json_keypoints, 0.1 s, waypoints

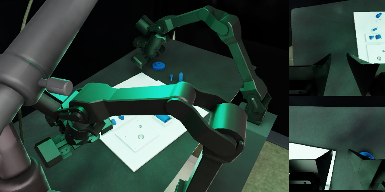R 523 -250 45, 43 0 -90, 0 -100 0, 42. L 339 306 133, 47 -9 -88, -20 -98 0, 40. Camera -68 533 652, 46 -62 -63, -80 -60 0
{"right": {"points": [470.8, -249.3, 153.5, 522.6, -218.8, 45.1, 522.5, -280.6, 45.3]}, "left": {"points": [282.2, 316.6, 238.4, 333.3, 276.5, 133.2, 344.9, 335.0, 133.5]}}

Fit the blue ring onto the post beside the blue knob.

{"right": {"points": [437.1, -324.0, 148.8, 493.7, -302.5, 40.7, 483.3, -363.5, 40.8]}, "left": {"points": [282.8, 316.7, 239.2, 332.6, 277.3, 133.1, 344.0, 335.7, 133.5]}}
